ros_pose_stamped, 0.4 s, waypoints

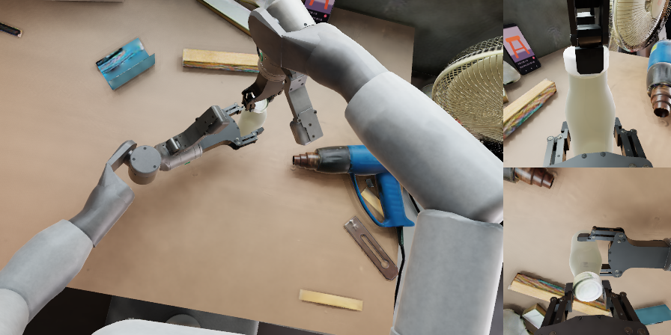R 513 -49 361, 0 1 -100, -65 76 1, 36. L 513 -47 258, 62 -76 -17, -77 -63 0, 53. Camera 154 29 1127, 28 -10 -95, 17 -97 15
right_pose: {position: {x: 0.5126, y: -0.0487, z: 0.3606}, orientation: {x: -0.344, y: 0.939, z: 0.005, w: 0.001}}
right_gripper: {position: 0.0364}
left_pose: {position: {x: 0.5125, y: -0.0472, z: 0.2579}, orientation: {x: 0.690, y: -0.327, z: 0.583, w: 0.277}}
left_gripper: {position: 0.0527}

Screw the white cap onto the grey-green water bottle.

right_pose: {position: {x: 0.5119, y: -0.0492, z: 0.3576}, orientation: {x: -0.061, y: 0.998, z: -0.002, w: 0.000}}
right_gripper: {position: 0.0000}
left_pose: {position: {x: 0.5119, y: -0.0470, z: 0.2574}, orientation: {x: 0.690, y: -0.329, z: 0.582, w: 0.276}}
left_gripper: {position: 0.0112}
